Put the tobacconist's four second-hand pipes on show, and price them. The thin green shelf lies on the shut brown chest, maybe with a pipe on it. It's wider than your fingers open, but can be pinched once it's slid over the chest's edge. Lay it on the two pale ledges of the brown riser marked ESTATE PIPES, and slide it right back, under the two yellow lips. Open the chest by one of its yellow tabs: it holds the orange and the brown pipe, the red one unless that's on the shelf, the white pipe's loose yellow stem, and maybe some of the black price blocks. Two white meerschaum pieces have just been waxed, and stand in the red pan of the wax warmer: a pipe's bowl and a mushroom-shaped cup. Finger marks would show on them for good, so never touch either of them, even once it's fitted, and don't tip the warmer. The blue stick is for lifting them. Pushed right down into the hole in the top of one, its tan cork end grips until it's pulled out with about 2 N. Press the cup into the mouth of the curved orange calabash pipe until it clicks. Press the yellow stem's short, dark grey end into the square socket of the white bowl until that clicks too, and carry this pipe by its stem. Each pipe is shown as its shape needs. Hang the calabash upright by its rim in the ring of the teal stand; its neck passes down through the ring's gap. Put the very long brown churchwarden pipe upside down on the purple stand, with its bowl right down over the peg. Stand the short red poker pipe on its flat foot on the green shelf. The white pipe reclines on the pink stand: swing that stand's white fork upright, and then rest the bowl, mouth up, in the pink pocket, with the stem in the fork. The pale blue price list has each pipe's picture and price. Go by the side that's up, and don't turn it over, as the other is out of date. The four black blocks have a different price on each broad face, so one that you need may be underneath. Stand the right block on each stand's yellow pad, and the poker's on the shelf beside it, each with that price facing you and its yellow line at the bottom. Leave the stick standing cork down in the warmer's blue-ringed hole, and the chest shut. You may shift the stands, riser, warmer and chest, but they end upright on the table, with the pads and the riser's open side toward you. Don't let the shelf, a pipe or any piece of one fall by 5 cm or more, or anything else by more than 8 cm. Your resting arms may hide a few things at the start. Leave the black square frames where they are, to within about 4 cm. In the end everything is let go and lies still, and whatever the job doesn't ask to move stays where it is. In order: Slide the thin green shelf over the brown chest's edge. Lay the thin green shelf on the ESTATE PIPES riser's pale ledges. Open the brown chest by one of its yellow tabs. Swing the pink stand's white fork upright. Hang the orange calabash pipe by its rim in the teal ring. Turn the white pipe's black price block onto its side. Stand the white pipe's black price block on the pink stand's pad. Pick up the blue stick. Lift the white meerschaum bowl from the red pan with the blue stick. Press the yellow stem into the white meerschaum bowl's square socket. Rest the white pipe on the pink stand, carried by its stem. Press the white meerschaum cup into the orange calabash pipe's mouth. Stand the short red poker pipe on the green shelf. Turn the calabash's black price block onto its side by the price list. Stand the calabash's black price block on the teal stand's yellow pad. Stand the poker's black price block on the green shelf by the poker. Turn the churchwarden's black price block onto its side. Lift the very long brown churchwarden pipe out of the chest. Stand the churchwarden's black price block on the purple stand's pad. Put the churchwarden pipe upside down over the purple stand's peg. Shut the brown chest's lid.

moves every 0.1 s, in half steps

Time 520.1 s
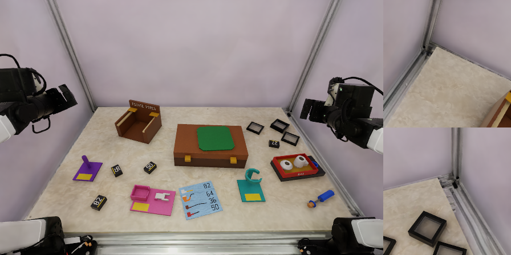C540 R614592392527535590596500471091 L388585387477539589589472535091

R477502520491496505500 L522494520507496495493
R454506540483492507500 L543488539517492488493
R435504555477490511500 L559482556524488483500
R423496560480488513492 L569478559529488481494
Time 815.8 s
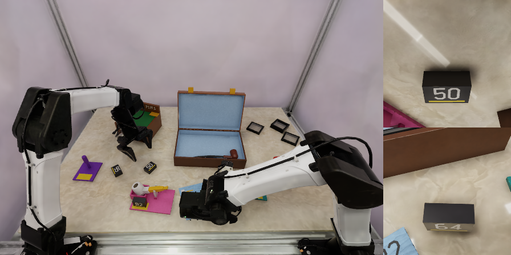C540 R528642343521561576596500473075 L454638375531593480555499583076

R506496501
R504496500
R500498500
hold
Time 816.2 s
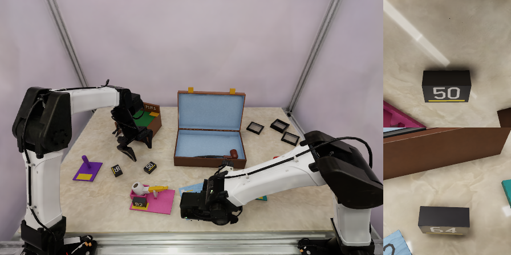C540 R529642343522560577596499473075 L454637375531593480555499583076

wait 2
R502512519 L509520495
R506528537499502502500 L518542491500502500500
R507538548 L523556489
R504540555 L528556494
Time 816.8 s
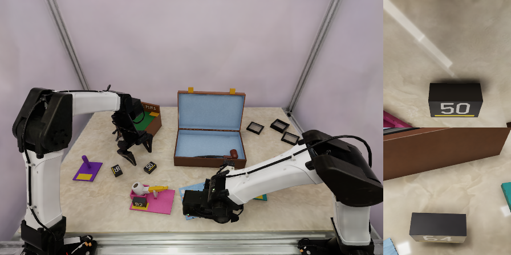C540 R531645346523561576596499472075 L454643373531593479555501583076

R496530545 L530542499
R491528536 L529538501
R491524531 L526534502
R493520528 L522526500
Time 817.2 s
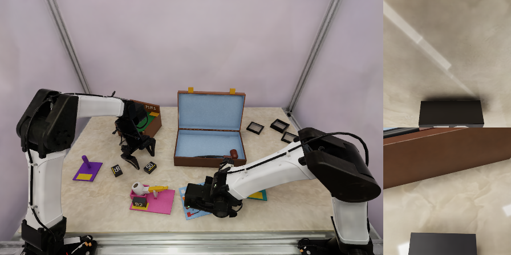C540 R531649350523561576596499472075 L456648373531593480556499583076

R497522528 L521528497
R496520527 L520526496
R496520527 L521526495
R497516523 L518522495
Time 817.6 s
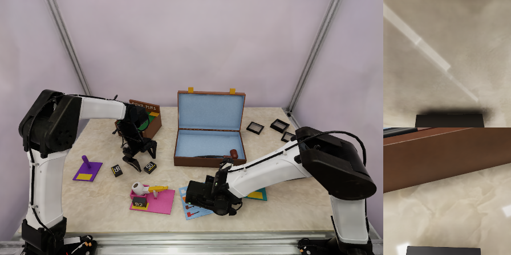C540 R531651353523561576596499472075 L457651372531593480556499583076

R497516523 L518520495
R496516522 L517520497
R496518522 L516524495
R497516523 L516524495
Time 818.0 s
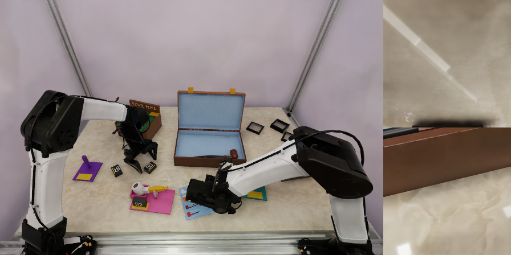C540 R532652354523561576596499472075 L458653372531593481555499583076

R497512519 L516518495
R497508514 L515512496
R496508512 L513508495
R496508512 L513506495
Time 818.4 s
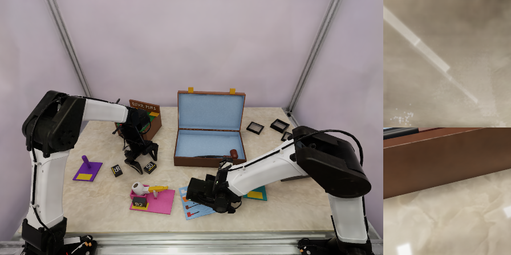C540 R532653355522561576596499473075 L458654372531593481555498583076

R497508510 L512506495
R497506510 L512506495
R499504506 L506504496
hold
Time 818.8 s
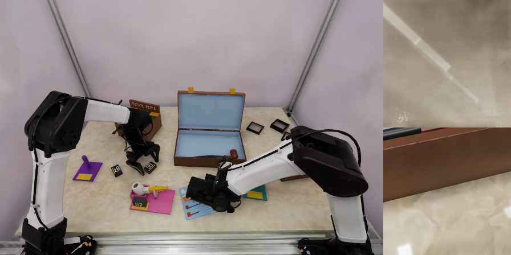C540 R531654356522561576596499473075 L460655371531593480556499583076

hold
R500498500501500503460 L499500502500498500460
R500498500499500502460 L499500502500498500460
R500498500500500500460 L499500502500500500460
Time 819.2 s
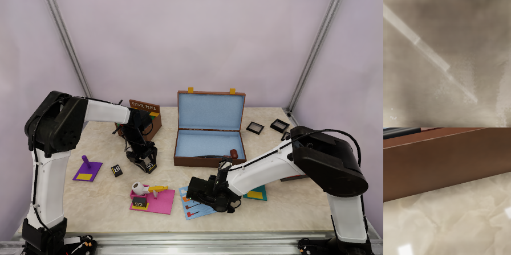C540 R531654356522561576596499473044 L460655372531593480555499583044

R498498499499500502460 L497500501500500500460
R498498499499500502460 L498500499500500500460
R498498499499500502460 L498500499500500500460
L498500499
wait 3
R503480484498502499490 L498468499
R507464468499502497490 L498438499
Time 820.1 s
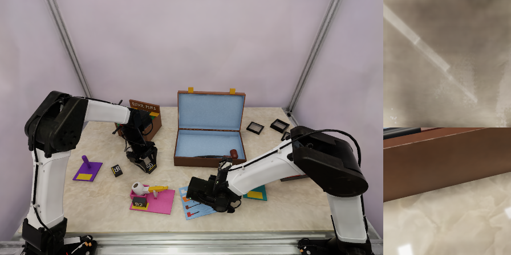C540 R532654356522561576596499473044 L460655371531593480555500583044

R506452452 L484416492513508500490
R502438441501500503490 L472396489528516498490
R503438430503496508490 L461400485541524498490
R513446428504494511490 L448420479548528502490
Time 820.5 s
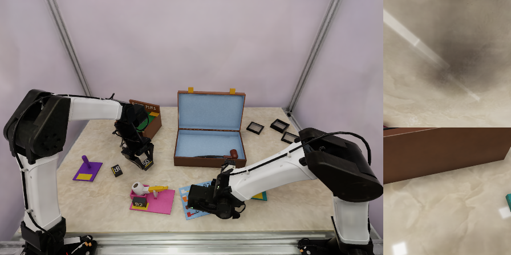C540 R533648349522561577597498474044 L457644367532594486560492580044

R535460435502492510490 L447452490551530505490
R555476438500490504490 L452474507555530507490
R563486458499490502490 L460478532558530509490
R561488472500488504490 L468474547563530509490
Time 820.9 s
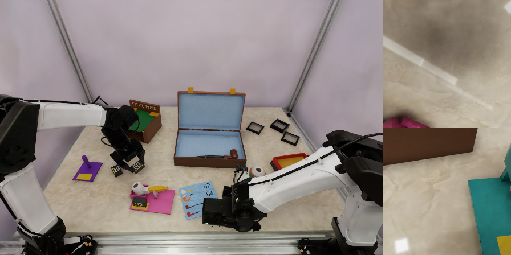C540 R542645341518560578598498479044 L451642362528596498570481568044

R560492487499488506490 L473470558564530509490
R556496494501486507490 L477468565566530510490
R547498503501488507490 L479466570565530512490
R543502508502488505490 L480464573566528515490
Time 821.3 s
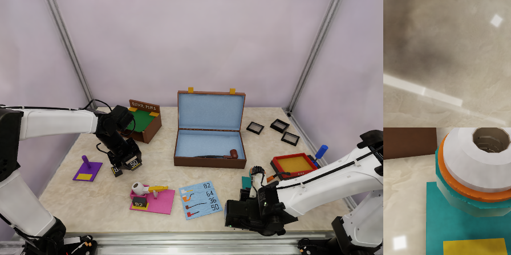C540 R553645339513561578599498485044 L448642366526595516580470552044

R533508519500492504490 L483460576566528515490
R523512525500496504490 L483456579568526516490
R511514528 L486450582570526517490
R503516526 L488444583569524518490
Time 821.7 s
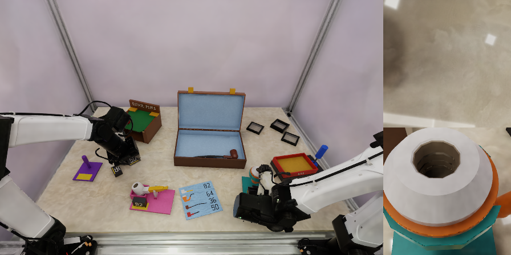C540 R560648343513560579599498485044 L446641371523591533587465534044

R497510516500496504490 L487436585571522519490
R489504508500496504490 L489428586572520522490
R483498503499496506490 L487422585573518523490
R487498500499496506490 L488416588573516525490
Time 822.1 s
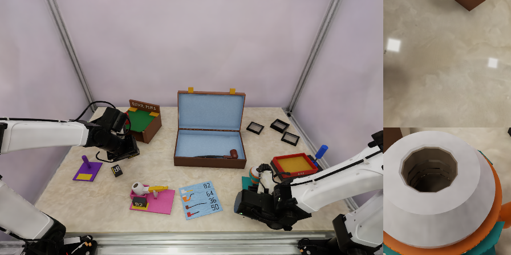C540 R560649345513560579599498486044 L443639378520584551593468517044

R489498499 L489414590573514525490
R489498499 L491410591573512525490
R492500498 L492408597573510527490
R495500497 L493406599573508527490
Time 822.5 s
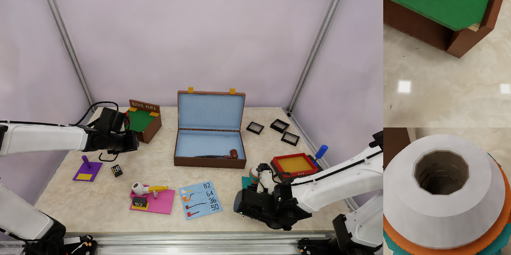C540 R559649345511560579599499487044 L442635385516574565597475504044

R496500498 L495408614573506527490
L498418622571504528490
L499434602556500523490
L496438598552498521490
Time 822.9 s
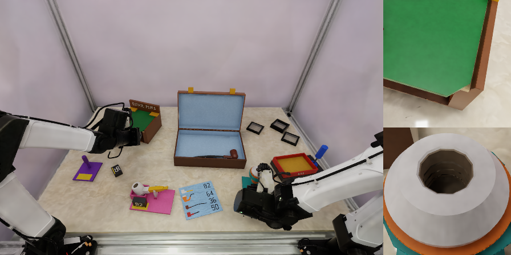C540 R559648345510561579599500487044 L442633396513560579599488494044

L497430597550496516490
L498426599552494512490
L493428595548494510490
L491424576544492506490
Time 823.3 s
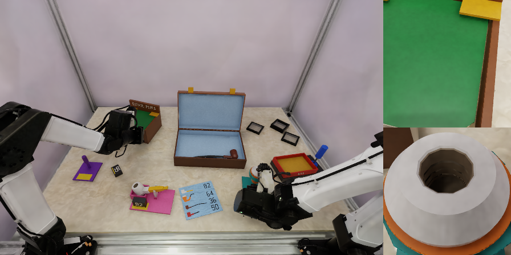C540 R559648345510561579599500487044 L443635405510552585599497490044

L488426565538492503490
L488430561536490500490
L486436560534490499490
L484440559532490498490
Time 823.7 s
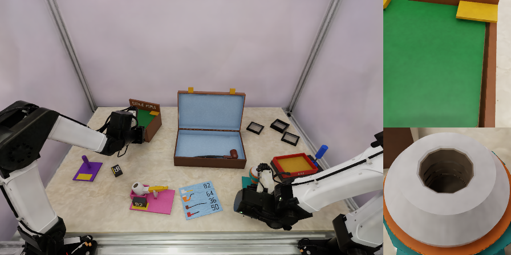C540 R559648345510561579599500487044 L443636407510549587599499489044

L481444557530490497490
L482446556528488498490
L482448556528490498490
L482444549526490497490
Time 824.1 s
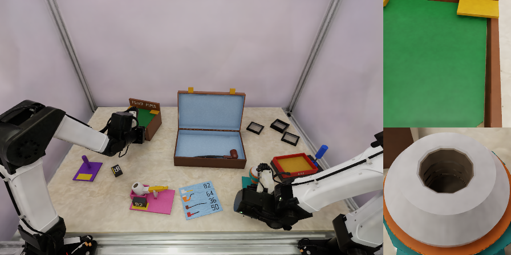C540 R559648345510561579599500487044 L443637409510547587599500489044

L481440547526490497490
L483438543526490497490
L483436543526490497490
L483436543526490497490
L483436543526490497490
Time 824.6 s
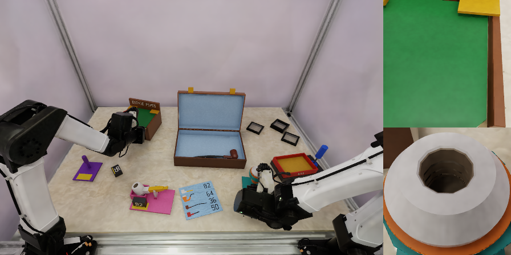C540 R559648345510561579599500487044 L442637410509547588599501489043

L485438539524490496490
L489440535524490496490
L495448524520494496490
L501462516515496496490
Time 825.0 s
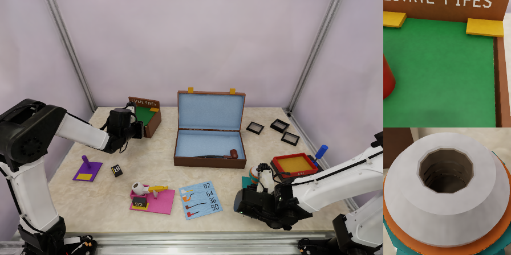C540 R559648345510561579599500487044 L440631415506539592600501494043

L503476508511498496490
L507500495
L512520486491506500490
L511526483488506501490
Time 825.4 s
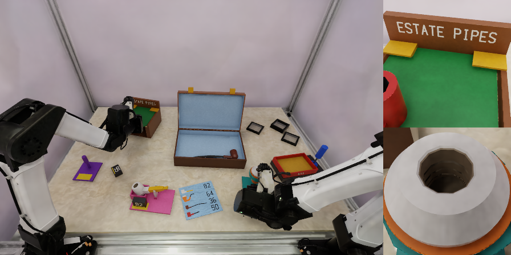C540 R559648345510561579599500487044 L439626417504533594600499496043

L511528483488506501490
L508526484488506501490
L505524485490504502490
L504520487492504503490
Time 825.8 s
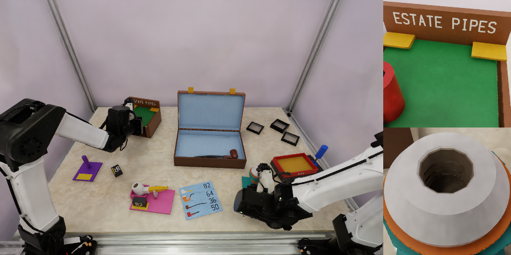C540 R559648345510561579599500487044 L440629416505536593600500495043

L504512491
L504502496
L504496500
L504494500
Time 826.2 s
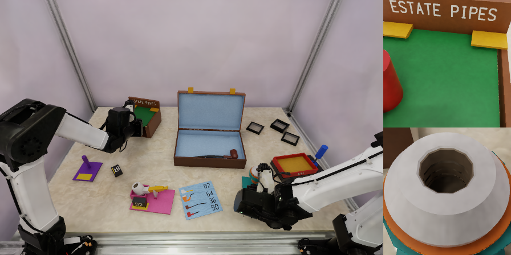C540 R559648345510561579599500487044 L440631415505538592600500494043

L504492500
L502494501
L502494501
L499494502
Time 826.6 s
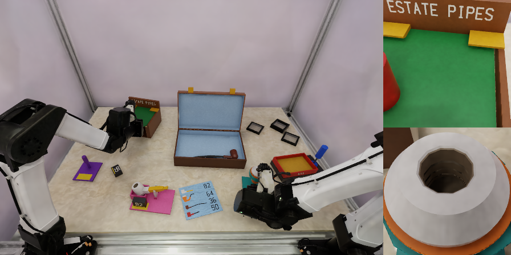C540 R559648345510561579599500487044 L440631415506538592600500494043

L499494502
L499494502
L499494502
R500506500 L502494510501502498490
R498512499501502503490 L505494518501506498490
R499516497 L506494525501506498490
R496520498501500503490 L504492533503506499490
R497514501 L504494533
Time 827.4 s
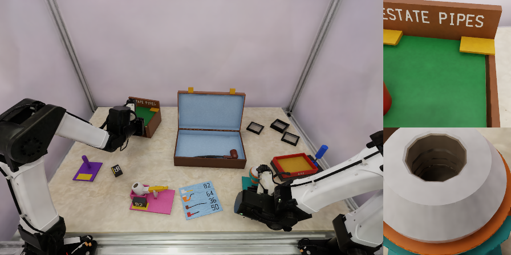C540 R560650344511561578599499487044 L442628416509536593600499491043

R495512502 L499504533
R492508503501502503490 L495514533497502501490
R493510501 L493520532
R495510502 L490518533497502501490
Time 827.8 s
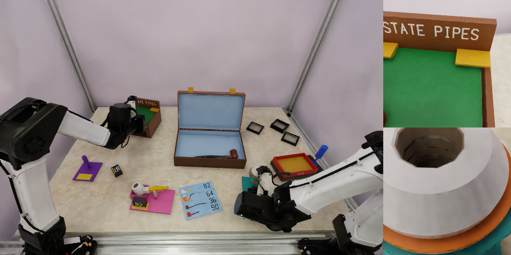C540 R560652344511561578599498487044 L443627419510535593599499489043

R493506501 L490518533
R492506503 L492518534497504501490
R492504503 L492516530
R492504503 L491518522
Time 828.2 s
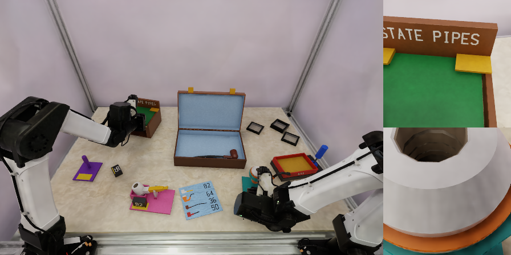C540 R560652344512561578599498487044 L443627421512535593599499488043

R495504502 L491518518
R495504502 L491518518
R495502502 L491516518
R497502501 L489518517
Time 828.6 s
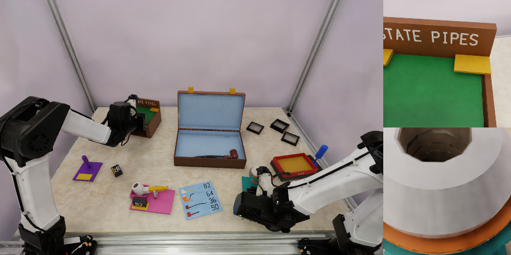C540 R560652345511561579599499487044 L443628422513535593599499487043

L491516513
L494510508
L498502504
hold
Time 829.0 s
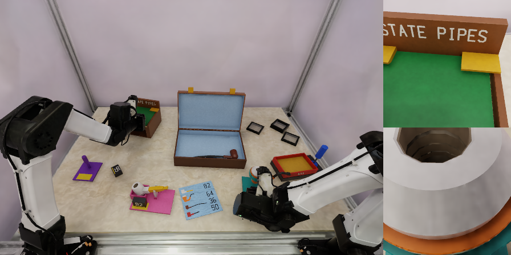C540 R559652345511560579599500486044 L442629423512536593599499487043

hold
hold
hold
R498502499500500500516 L496506498497492501490
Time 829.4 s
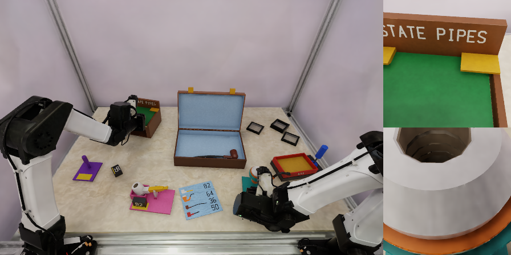C540 R559652345511560579599500486044 L442629423512536592599499487043

R498502499498500499516 L495512497497484501490
R498502499498500499516 L499514497497482501490
L503516499497480501490
R497496501 L511518496498488499490
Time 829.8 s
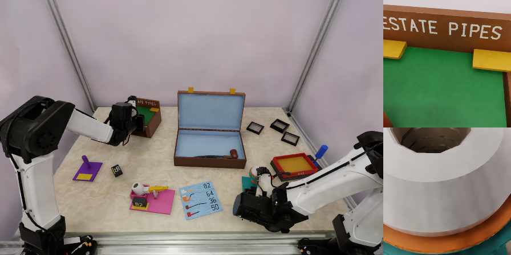C540 R560653345512561579599499486059 L441631424506537593600500493043

R497496501 L513514495498492499490
R497496501 L509512495
R496496498 L504510497
R496496500 L506508496
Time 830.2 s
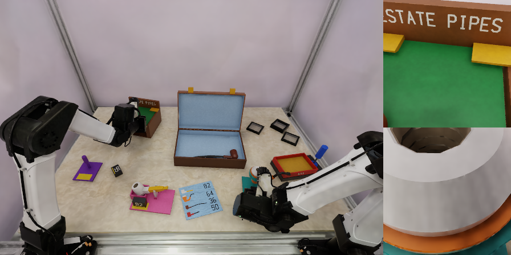C540 R560653345512561579599499486059 L441633424505538592600501495043

R496496500 L506508496
R497496501 L508504497
R498496499 L508504497
L508504497
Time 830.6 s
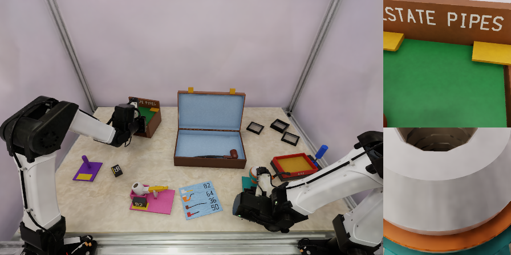C540 R559653344512561578599499486059 L441633424504539592600501495043

L508504497
L506504496
L506504496
L504504497
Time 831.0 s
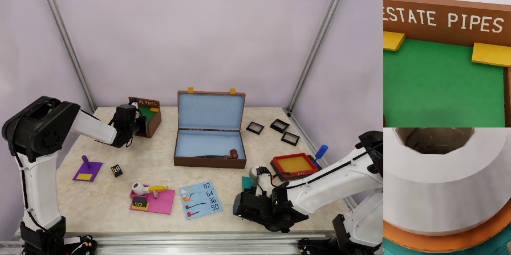C540 R560653344512561578599499486059 L442633424503538593600500497043

L504504497
L502504496
L501504498
L501504498
hold
L499504497
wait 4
R499492493 L501502498500502500514
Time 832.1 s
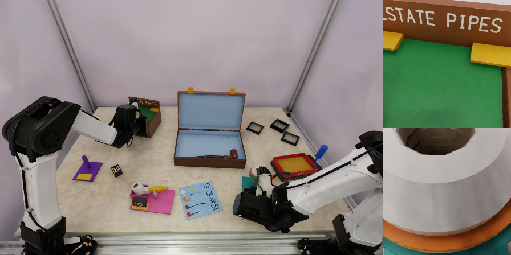C540 R559653344512561578599499486059 L442633424503537593600500497043

R498486486 L499502497500502500514
R496480476 L499502497500502500514
R500476469
R505472462 L499496502
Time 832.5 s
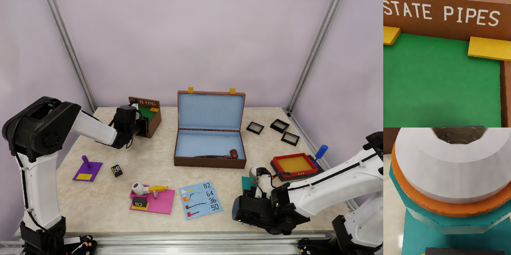C540 R557650342509562578599502487059 L442634423504539592600500496056

R511468459503502495500 L498494504
R514466458503504495500 L496494503
R516470463504504493500 L497496501
R520474469504506493500 L497498501
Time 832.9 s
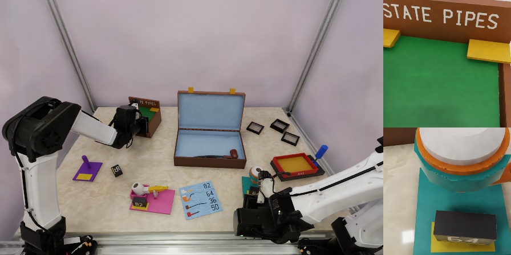C540 R555645334507562578599503488059 L442634423504538593600499495056

R522480482502506492500
R520484486502504492500
R518486486502504492500
R514486485504502493500
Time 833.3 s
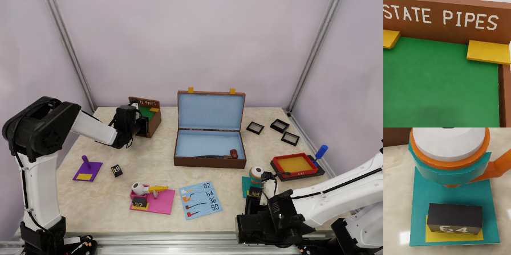C540 R556643332509562578599502487059 L442634423505537593600499495056

R510486485503502495500
R512488486502502492500
R513490487502502492500
R513494491502500492500
